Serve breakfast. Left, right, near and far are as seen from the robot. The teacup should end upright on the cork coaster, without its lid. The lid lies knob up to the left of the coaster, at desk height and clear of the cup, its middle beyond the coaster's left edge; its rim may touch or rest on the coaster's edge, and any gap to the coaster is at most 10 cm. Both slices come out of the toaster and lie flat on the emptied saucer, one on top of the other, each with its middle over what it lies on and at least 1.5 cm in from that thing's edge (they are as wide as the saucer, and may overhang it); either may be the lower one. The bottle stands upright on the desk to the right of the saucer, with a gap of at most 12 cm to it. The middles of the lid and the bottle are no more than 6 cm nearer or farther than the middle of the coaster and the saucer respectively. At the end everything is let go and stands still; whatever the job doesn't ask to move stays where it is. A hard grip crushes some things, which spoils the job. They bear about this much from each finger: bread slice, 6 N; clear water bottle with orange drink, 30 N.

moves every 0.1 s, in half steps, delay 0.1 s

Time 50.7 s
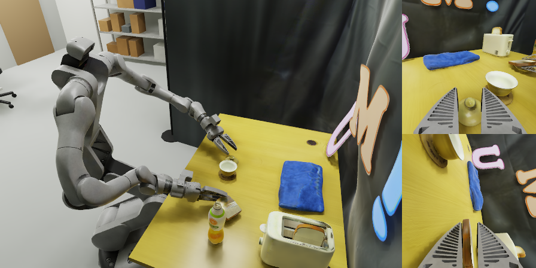C534 R526723454596527502527406478032e397661396 L542722533560536429424499435054e417648615 E500530

R436500493
R444488491
R454478489e460488487
R488468486506506502500e474494493
R506474486512508504500
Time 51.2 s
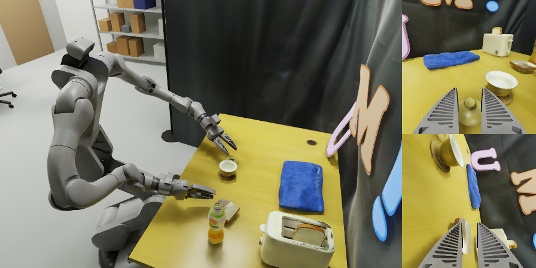C534 R514718453596526502526406476032e389658392 L542722533560536429424499435054e417648615 E500530

R530464483514510504500
R542456483514510502500
R546450483516512502500
R550448483516512500500
R550448485516510500500
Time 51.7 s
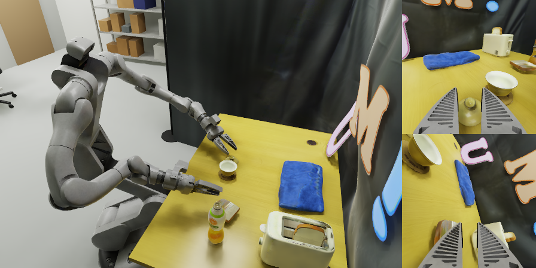C534 R522708449596529497526411462032e391658392 L542722533560536429424499435054e417648615 E500530

R550450483518510500500
R550450481518512500500e516516516
R550454481520512502500e518520520
R545470477522512504500
R547470471522514502500
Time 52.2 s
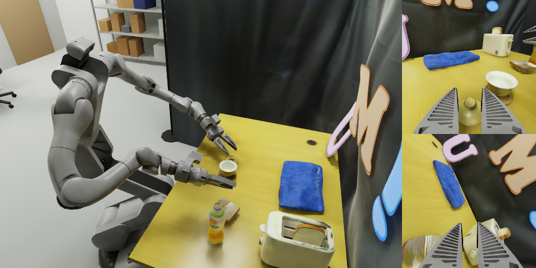C534 R536696444595530492521419446032e396660395 L542722533560536429424499435054e417648615 E500530

R549472465522514502500
R553470461522514502500
R553474457524516503500
R551474457526516501500
R549480453526516501500
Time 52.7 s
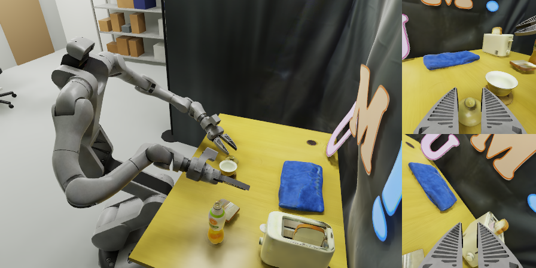C534 R548689434593534486515432429032e402664399 L542722533560536429424499435054e417648615 E500530

R549484451526516503500
R549488449526516503500
R549488449526516501500
R549488449526516501500
R549486449526516501500
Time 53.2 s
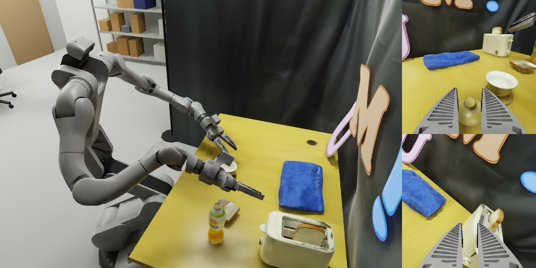C534 R560686419590540481504451413032e411666406 L542722533560536429424499435054e417648615 E500530

R549486449528516501500
R549486449528516501500
R549484449526516501500
R549484451526516501500
R549486449528516501500
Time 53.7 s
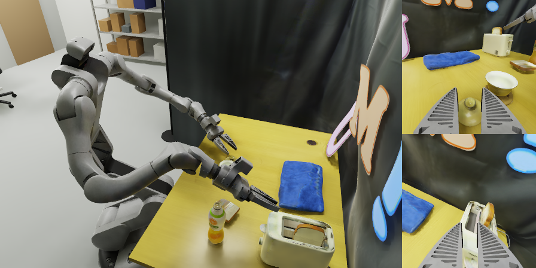C534 R571685407586545478492469405032e420666411 L542722533560536429424499435054e417648615 E500530

R547486451526514501500
R531486471516508500500
R527484477514508500500
R529490475518508500500
R529488475516508500500
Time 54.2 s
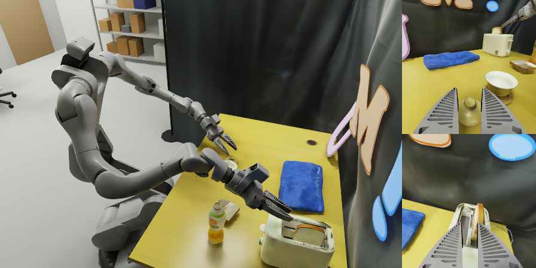C534 R579684397583550477483485403032e430662415 L542722533560536429424499435054e417648615 E500530

R522488482512506498500
R518488486510506498500
R516490488510504500500
R516488488510504500500
R512490490508504500500
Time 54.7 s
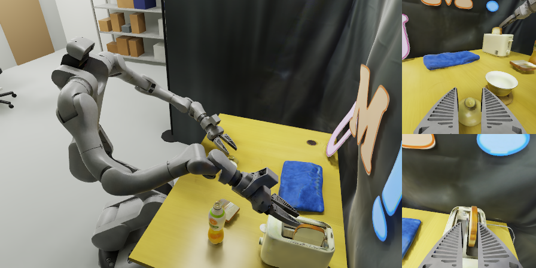C534 R584683391582553477477494403032e436659417 L542722533560536429424499435054e417648615 E500530

R510492494506502498500
R508492494506502498500
R510490494506502500500
R510490494506502500500
R508492498
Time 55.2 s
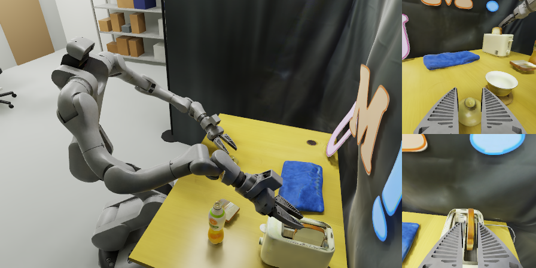C534 R585682389581553477475496403032e438657417 L542722533560536429424499435054e417648615 E500530

R504496502
R504494504
R504494504
R502494504
R502496504
R502496504
R502496502
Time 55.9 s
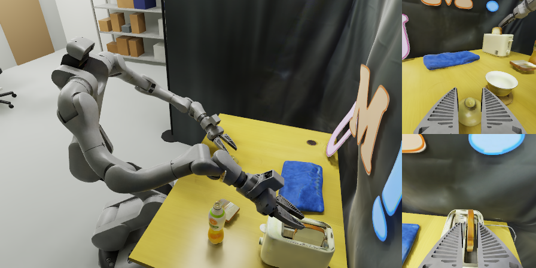C534 R586682389581554478475498403032e439656418 L542722533560536429424499435054e417648615 E500530

hold
hold
hold
R514510492502502498500
R530522485504504498500
R542526481
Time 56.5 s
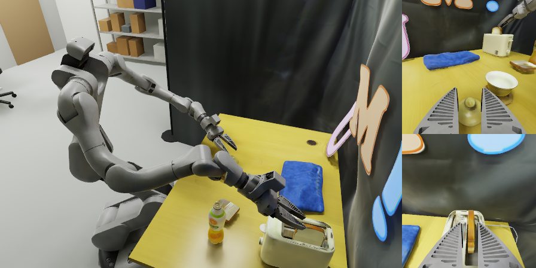C534 R588683389581554478474500403032e440656418 L542722533560536429424499435054e417648615 E500530

R548524481502502498500
R546520481
R540516485
R530508489
R524504491
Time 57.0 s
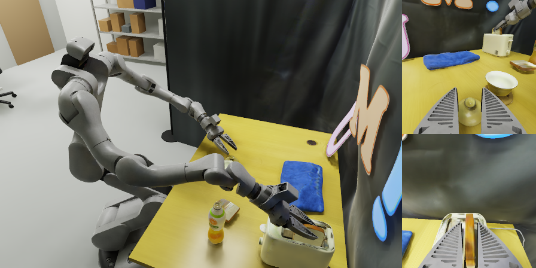C534 R598691385581554478473502404032e447650422 L542722532560536429424499435054e417648615 E500530

R522506492
R518504494
R510500496498500500477
R504496498498500500477
R502496498498500500489
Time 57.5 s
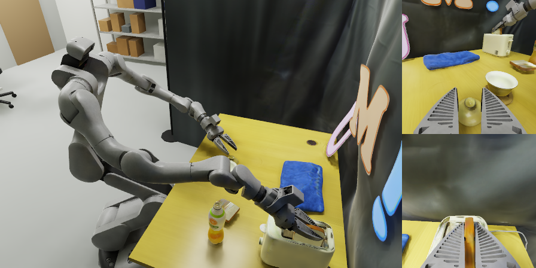C534 R601692384581554478473502404008e451647424 L542722532560536429424499435054e417648615 E500530

R500498498
hold
hold
R500496498
R500492500
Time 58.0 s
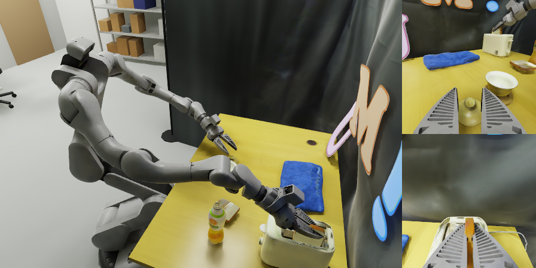C534 R602692384581554478473502404009e451646424 L542722532560536429424499435054e417648615 E500530

R500482500
R500474498
R500480496
R500490496
R500496498
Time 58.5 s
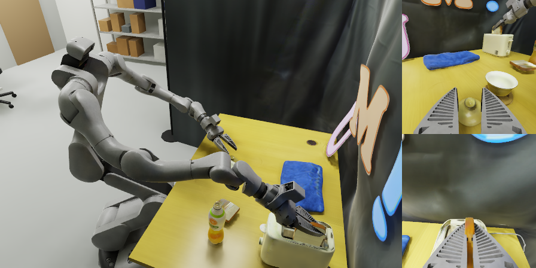C534 R602689384581554478473501404009e452646424 L542722532560536429424499435054e417648615 E500530

R500496498
hold
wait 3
R500486500
R500474500
R500458500
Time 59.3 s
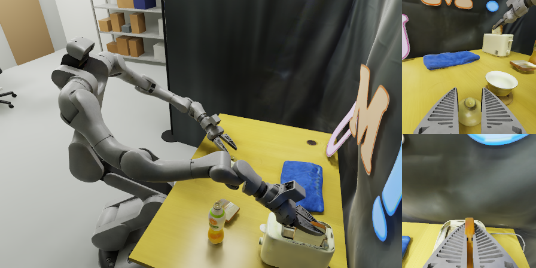C534 R602687384581554478473501404009e452645423 L542722532560536429424499435054e417648615 E500530

R500448500
R498440502
R498438504498500498500
R484458518488494498500
R469480533480488500500
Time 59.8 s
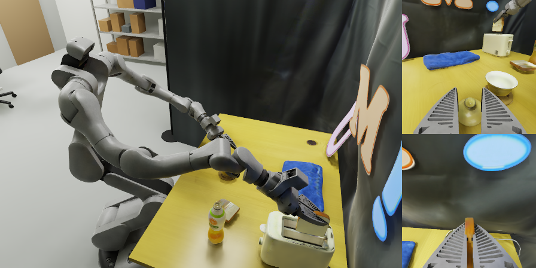C534 R601671386583552477474499403009e451644420 L542722533560536429424499435054e417648615 E500530

R453508545476484501500
R447516549472484501500
R443520553470482501500
R443520553470482501500
R443518549470482501500
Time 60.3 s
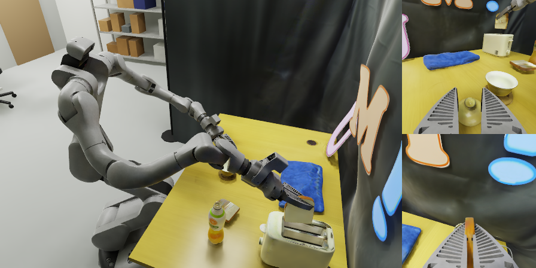C534 R591670397586546478487479403009e440653414 L542722533560536429424499435054e417648615 E500530

R443516549470482501500
R443514549470484499500
R443514549470484499500
R445516551470482501500
R445514549468482501500
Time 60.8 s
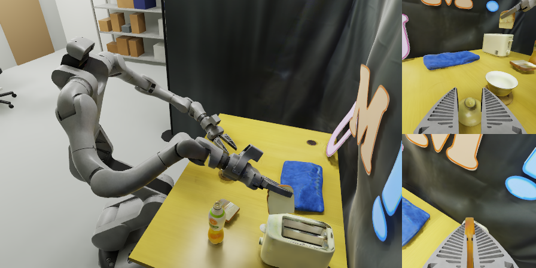C534 R578670411590539481501456410009e427659406 L542722533560536429424499435054e417648615 E500530

R445516549470482499500
R445518549470482499500
R447522549470484499500
R449524549470484499500
R449532547472484499500
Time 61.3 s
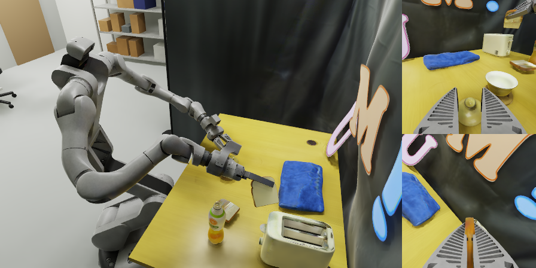C534 R565672424593534486512434426009e416658398 L542722533560536429424499435054e417648615 E500530

R449536545474484499500
R453542545476484499500
R455544545476484499500
R459548541476486499500
R461552539478486498500
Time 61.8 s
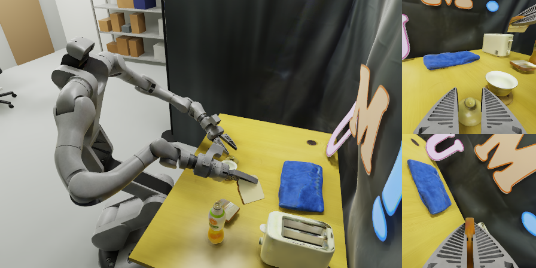C534 R553681435595530491521419445009e409656393 L542722533560536429424499435054e417648615 E500530

R465554535482488498500
R467558533484490500500
R469562531484490500500
R471562531484490500500
R475558531484490498500
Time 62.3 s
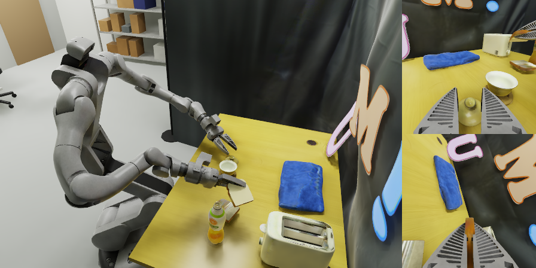C534 R545696444596529496525411461009e404657393 L542722533560536429424499435054e417648615 E500530

R475556531484490498500
R475556531486490498500
R479550530488490498500
R486534522492494500500
R492528514494496500500e488516514
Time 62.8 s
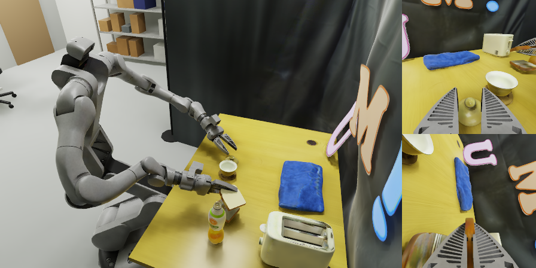C534 R538710451596527500526407475009e401660395 L542722533560536429424499435054e417648615 E500530

R494532510e488518516
R488544510498498502500
R490534510
R492524510498496500500
R492516508
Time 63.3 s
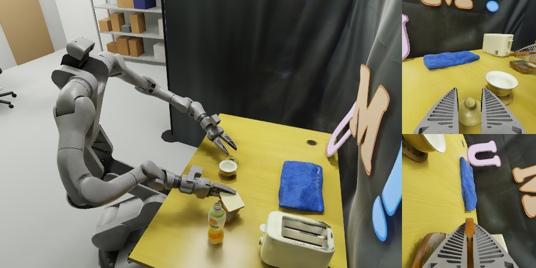C534 R538717452596527501526406478009e400663398 L542722533560536429424499435054e417648615 E500530

R494514506
R496516504
R494518506
R494518506
R494518506
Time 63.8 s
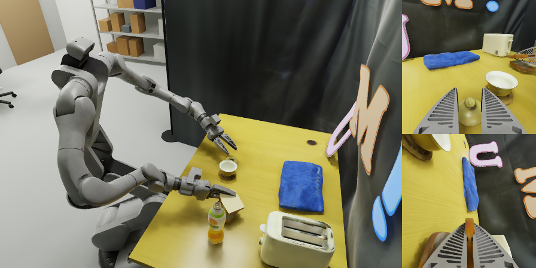C534 R538719452596527501526406479009e400663398 L542722533560536429424499435054e417648615 E500530

R494516506
R494512508
R494508508
R494506506
R494506506
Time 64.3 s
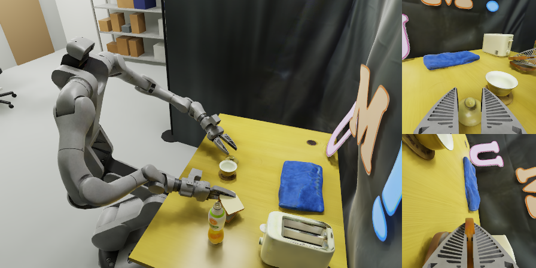C534 R538720452596527501526406479009e400664399 L542722533560536429424499435054e417648615 E500530

R494506506
R496504504
R498502502
hold
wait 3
R498500500500500500514
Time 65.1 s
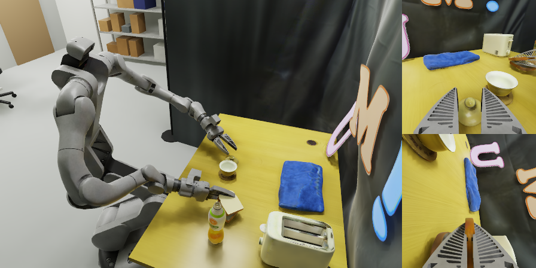C534 R537721453596527502526406479009e399664399 L542722533560536429424499435054e417648615 E500530

R496500500500500500514
R486500500500500500519
R478498500500500500513
R466500497500502500507 L494488506
R458500495 L488476514
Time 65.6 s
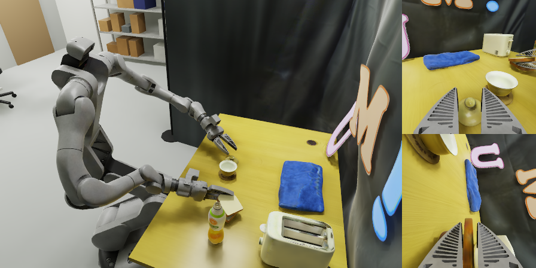C534 R534721453596527502526406479032e397664398 L541721533560536429424499435054e417648616 E500530

R448500495 L484472518
R442500493 L480476518
R442502493 L480476518
R444502491 L482478518
R450492493 L484480518
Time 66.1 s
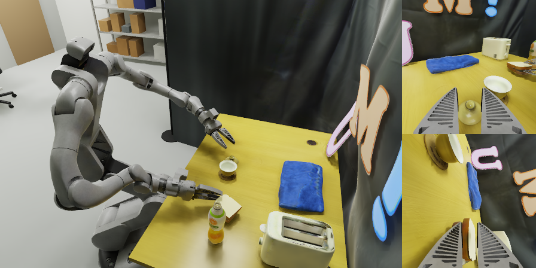C534 R521721454597526502526406478033e390662395 L538713537561535429424500435054e413643620 E500530

R458486493 L484484514
R468486493 L486488512
R482494494 L490494506
R488478494 L490488510
R490456494 L486478514
